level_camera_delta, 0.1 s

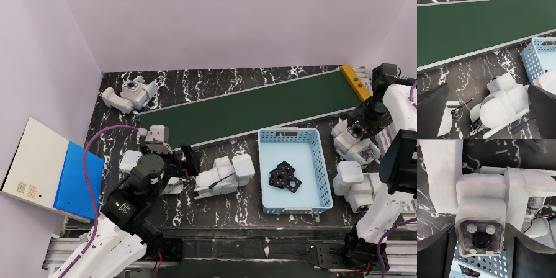R 459 857 545, 16 97 17, 55 5 -84, 53. L -110 737 410, 31 28 91, 92 -31 -22, 92. Camera 968, -4 85 52, 100 5 0

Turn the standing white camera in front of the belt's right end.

R501509502503500500459 L500500500
